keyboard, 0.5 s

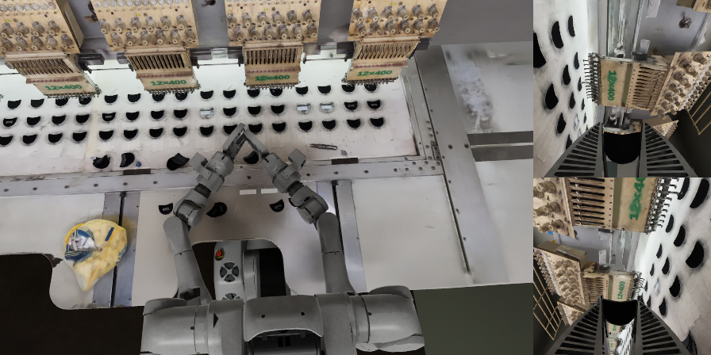R -61 1064 553, -62 6 78, 11 99 1, 44. L -84 1067 576, 52 -6 85, -11 -99 0, 53. Camera 1214, 0 94 35, 100 0 0

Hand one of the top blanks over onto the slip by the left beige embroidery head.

R> z18 L> x4
